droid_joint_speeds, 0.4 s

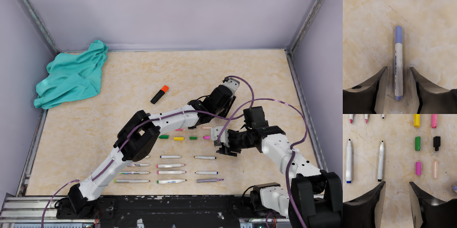R joints 8 66 32 -34 -46 -79, 208 -174 76, 14 76 -63, 98 0 22, 38. L joints -55 148 119 -7 -15 -10, 408 -220 33, 65 -50 -57, -61 -80 1, 32. Camera -156 -26 969, 49 2 -87, 0 -100 -3

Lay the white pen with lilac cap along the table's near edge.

[0.00, 0.00, 0.00, 0.00, 0.00, 0.00, 0.56, 0.00, 0.00, 0.01, -0.01, 0.00, 0.00, 0.62]
